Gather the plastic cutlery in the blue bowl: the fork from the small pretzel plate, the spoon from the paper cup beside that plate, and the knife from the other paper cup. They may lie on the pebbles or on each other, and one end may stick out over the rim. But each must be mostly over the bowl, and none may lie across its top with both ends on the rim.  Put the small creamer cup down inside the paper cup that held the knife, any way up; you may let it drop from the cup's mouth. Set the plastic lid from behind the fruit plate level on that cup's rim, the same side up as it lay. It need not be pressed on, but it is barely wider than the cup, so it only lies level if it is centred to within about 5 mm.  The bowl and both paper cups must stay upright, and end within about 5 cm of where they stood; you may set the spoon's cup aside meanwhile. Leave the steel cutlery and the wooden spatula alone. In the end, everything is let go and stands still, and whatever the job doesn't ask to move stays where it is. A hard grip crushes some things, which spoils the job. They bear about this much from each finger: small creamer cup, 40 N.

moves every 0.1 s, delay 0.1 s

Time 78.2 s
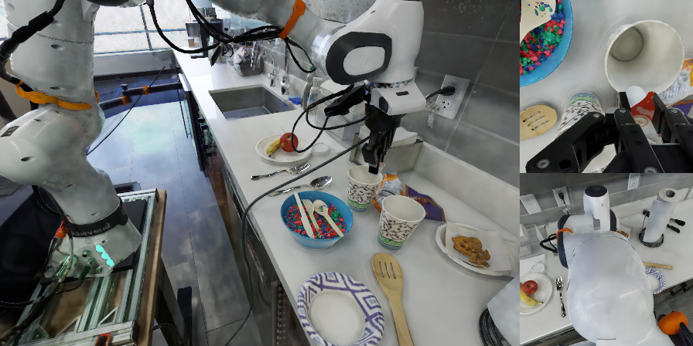C535 R568591382512599503566490575024e446489369

R490502515
R490501513
R491501512
R491501513
R491501513
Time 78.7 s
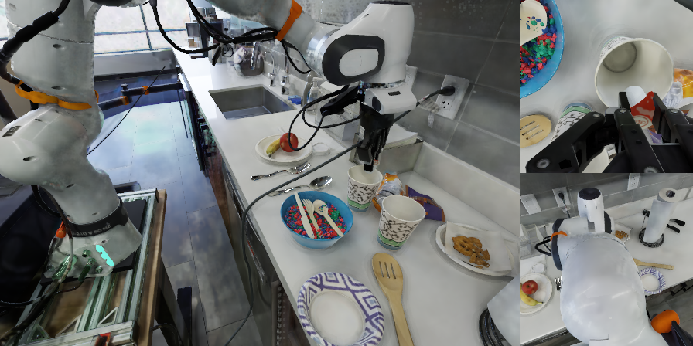C535 R567592386512599502566490574024e446489370

R491500510
R492499507
R493499505
R493499504
R493499504
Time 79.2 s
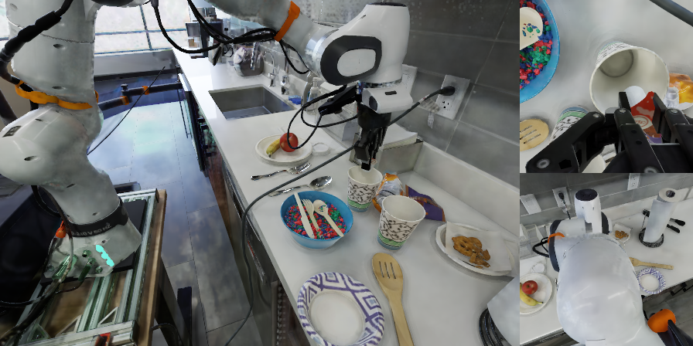C535 R567593388512599502566490574024e446489371

R493499504
R492499503
R493498502
R495498500
R498499499
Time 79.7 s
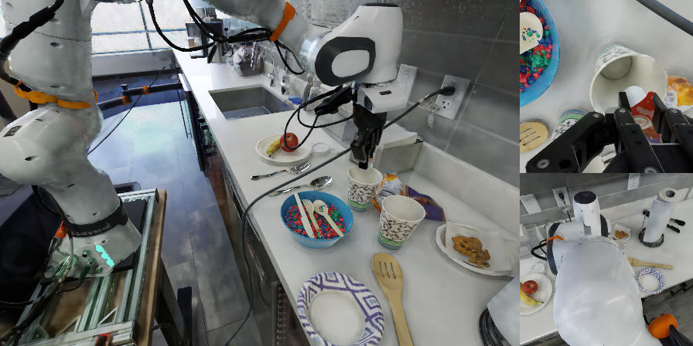C535 R565593389514599503566489575024e444488371

hold
R502501499
R502501499
R503501499
R503501499
R503501499
R503501499
R503501500
R502501500
R502501501
R502501501
R504509501
R506516500
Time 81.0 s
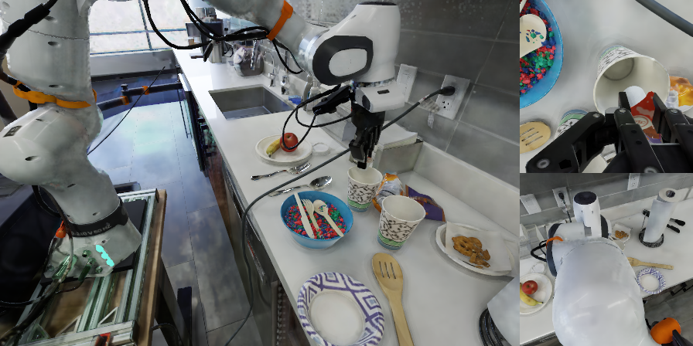C535 R564592389514599503566489575024e443487371

R507520500
R507520500
R506513500
R505510500
R504507500
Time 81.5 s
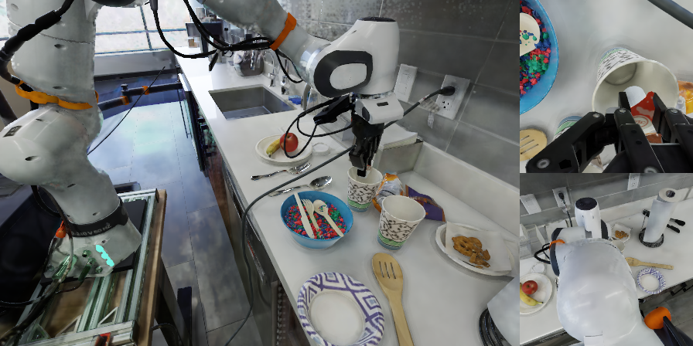C535 R565599389514599503566489575024e446489371

R503508500
R502509500
R502510500
R502509500
R501506500500499500514
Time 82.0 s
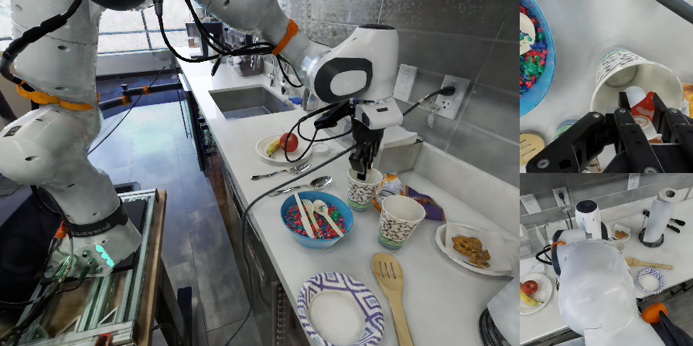C535 R566602389514599503566489575024e447491371

R501503500500499500514
R501500500500499500514
R501499500500499500507
hold
hold
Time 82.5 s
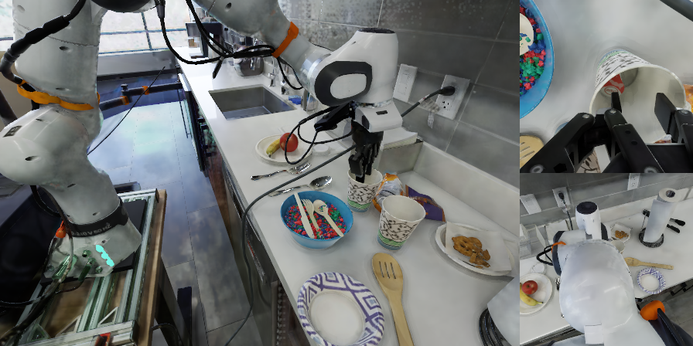C535 R566603389514599502566489575038e448491371

hold
hold
hold
hold
hold
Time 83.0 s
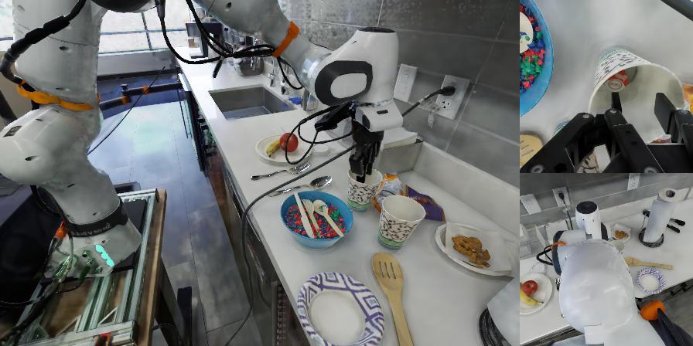C535 R566603389514599502565489575038e448491371

hold
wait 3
R499478500
R498455501
R495436507500500501540
R490424513500500501540
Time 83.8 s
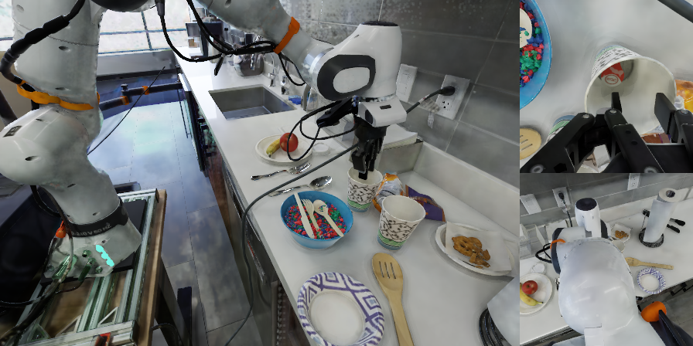C535 R567598389514599503565489575039e447490371

R488440527501495501540
R487461539501490502538
R488481545501487502528
R491495548501486503519
R493500549502485503510
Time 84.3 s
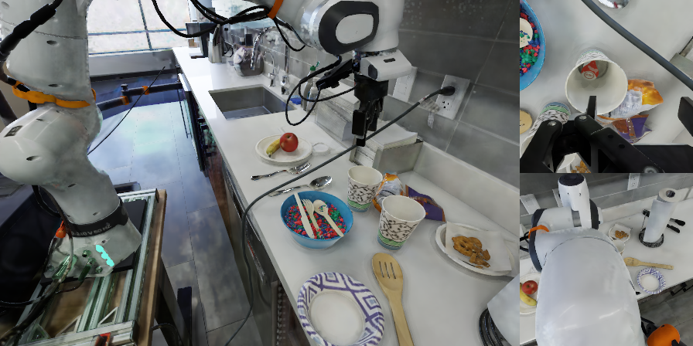C535 R566579400513599505557488581082e442487372

R496502550502485502500
R499502537502490502500
R499503538502490502500
R499503540502489503500
R499503547502487503500
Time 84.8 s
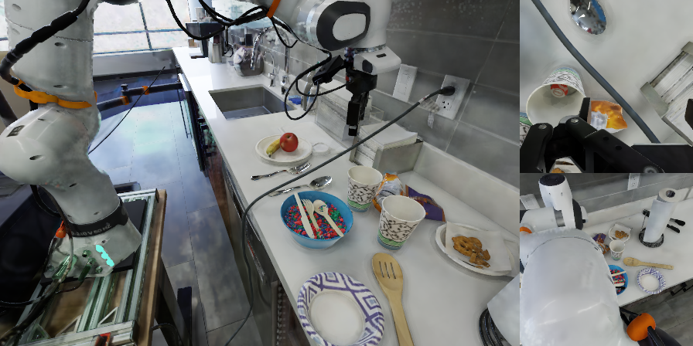C535 R564580415511599508544488589088e444489375

R499502538502490502500
R500506540503489502500
R499510541503488502500
R499513546503486503500
R499510537502490503500
